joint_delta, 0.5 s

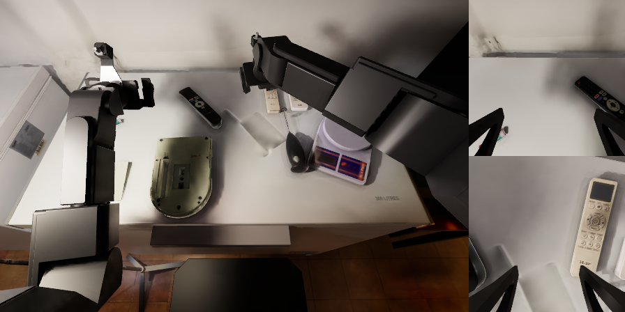R joints -58 10 68 -59 -60 -32 64, 715 -50 88, 34 10 -93, 21 -98 -3, 67. L joints 17 -12 4 94 12 -4 -52, 656 288 145, 86 0 -50, 0 -100 -1, 99. Torso joints 20. Base. Camera 219 22 530, 51 -1 -86, -1 -100 0

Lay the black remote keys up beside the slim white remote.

R561470519407580597407495 L500500500500500500500499 B500500500
